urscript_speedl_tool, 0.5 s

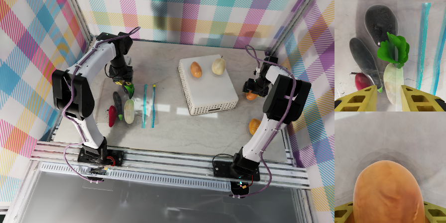R 469 831 556, 8 97 21, 95 -1 -31, 53. L -184 713 526, 0 100 3, 100 0 -3, 25. Camera 860, 2 88 47, 100 -2 0

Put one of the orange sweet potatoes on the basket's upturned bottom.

speedl(in_tool([0.007, -0.088, -0.199, 0.03, 0.01, -0.16]), a=5) # right
rq_move(224) # right
speedl(in_tool([0.000, 0.000, 0.000, 0.00, 0.00, 0.00]), a=5) # left
rq_move(194) # left
